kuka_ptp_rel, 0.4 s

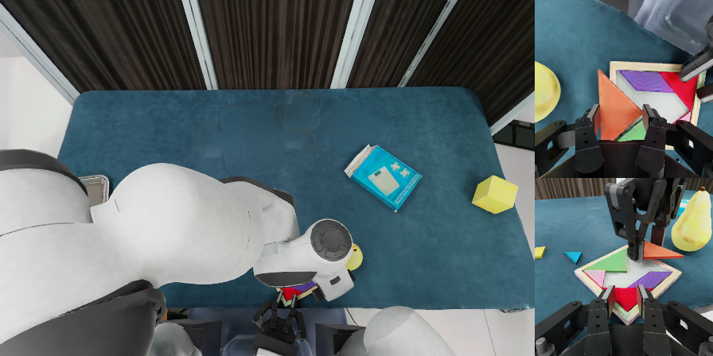R joints 124 25 -20 -160 -57 123 133, 133 -47 25, 87 -25 -42, -27 -96 1, 27. L joints -12 14 -41 -152 29 161 25, 215 -107 41, 0 -1 -100, -50 86 -1, 46. Camera 103 -9 866, 40 2 -91, 3 -100 -1

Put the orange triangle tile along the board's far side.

R: PTP_REL {A1 0.02, A2 -0.02, A3 -0.02, A4 -0.03, A5 -0.06, A6 0.03, A7 0.11}
R: GRIP(26.7)
L: PTP_REL {A1 0.41, A2 0.42, A3 -0.18, A4 0.11, A5 0.15, A6 0.08, A7 -0.23}
L: GRIP(6.4)
